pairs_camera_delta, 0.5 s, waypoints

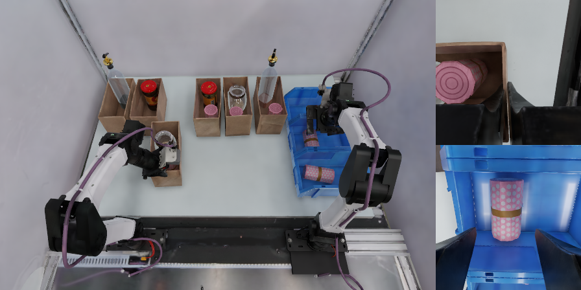R 382 -51 987, 1 6 100, 100 -1 -1, 77. L -183 99 906, 63 37 68, 6 86 -51, 3. Camera 951, -2 -51 -86

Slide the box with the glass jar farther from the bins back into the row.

R: position x=+0 y=+0 z=+0 grip=+1 | L: position x=+15 y=-4 z=-15 rotation rx=+0.4 ry=+6.7 rz=+0.1 grip=-3
